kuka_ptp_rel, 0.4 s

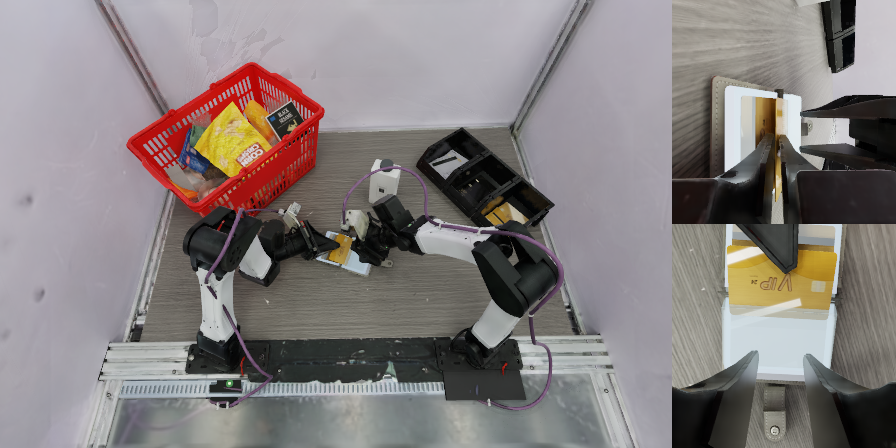R joints 37 96 50 -8 -22 -30, 270 -41 34, 20 63 -75, 96 -29 2, 40. L joints -23 118 28 70 35 -62, 302 44 26, 49 -83 -28, -11 -37 92, 4. Camera -171 10 952, 50 2 -86, -1 -100 -3

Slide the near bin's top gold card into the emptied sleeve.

R: GRIP(40.4)
L: PTP_REL {A1 -1.78, A2 0.53, A3 0.61, A4 0.35, A5 -1.73, A6 -0.74}
L: GRIP(3.3)
